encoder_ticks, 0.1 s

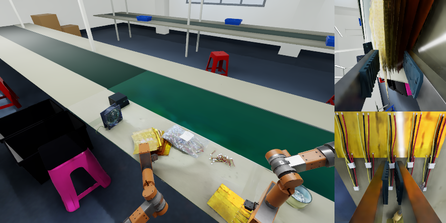R joints -7 58 -30 -117 68 64 47, 269 -310 12, 0 0 -100, 71 -71 0, 7. L joints -89 -109 138 -87 71 68 24, 559 116 44, 89 19 -42, -41 -9 -91, 30. Torso joints 98. Base. Camera 57 0 686, 79 0 -61, 0 -100 -1
1973,2703,1710,714,2819,2774,2580,7,1031,808,3617,1062,2854,2817,2319,30,98,0,0,2048

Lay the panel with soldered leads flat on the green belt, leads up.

1973,2703,1710,715,2819,2774,2580,0,1031,808,3617,1062,2854,2817,2319,29,98,0,0,2048
